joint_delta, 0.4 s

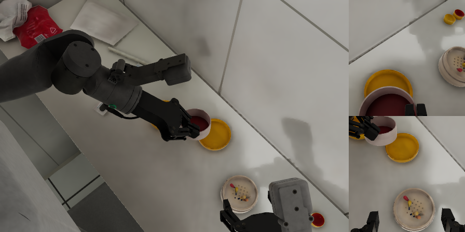R joints -42 68 18 -125 40 22 36, 318 -178 107, 37 69 -62, 88 -48 0, 71. L joints 8 23 26 -126 -30 54 -6, 345 -11 65, 49 -68 -55, -67 -70 26, 4. Camera 144 -191 699, 27 33 -90, 77 -64 0

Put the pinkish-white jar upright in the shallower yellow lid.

R500500500500500500500501 L449448542558520504517496
